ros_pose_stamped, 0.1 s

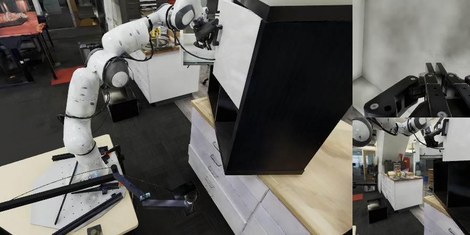R 770 104 457, 53 4 -85, -84 14 -52, 10. Camera 102 -763 843, 36 68 -64, 89 -46 2
pose: {position: {x: 0.7695, y: 0.1037, z: 0.4567}, orientation: {x: -0.634, y: 0.722, z: -0.168, w: 0.219}}
gripper: {position: 0.0097}

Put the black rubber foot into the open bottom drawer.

pose: {position: {x: 0.7678, y: 0.1083, z: 0.4433}, orientation: {x: -0.640, y: 0.713, z: -0.187, w: 0.217}}
gripper: {position: 0.0003}
